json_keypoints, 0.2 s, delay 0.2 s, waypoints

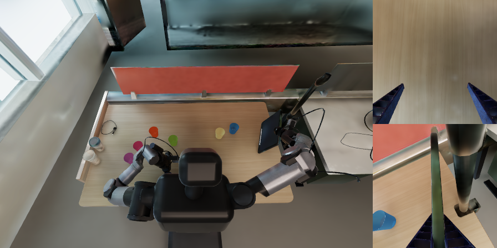R 490 -621 242, 80 -10 -60, -30 -92 -24, 14. L 263 130 117, 2 -47 -89, -100 -3 0, 103. Camera -138 10 1294, 55 2 -84, -1 -100 -3
{"right": {"points": [394.5, -609.3, 314.1, 495.0, -605.4, 246.5, 484.9, -636.7, 238.2]}, "left": {"points": [261.0, 185.6, 223.1, 201.2, 128.0, 116.8, 324.6, 131.6, 117.0]}}

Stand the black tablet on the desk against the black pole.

{"right": {"points": [399.8, -619.4, 311.9, 497.2, -625.9, 241.3, 491.1, -644.6, 237.5]}, "left": {"points": [261.1, 185.7, 223.5, 201.3, 128.1, 117.1, 324.7, 131.7, 117.3]}}
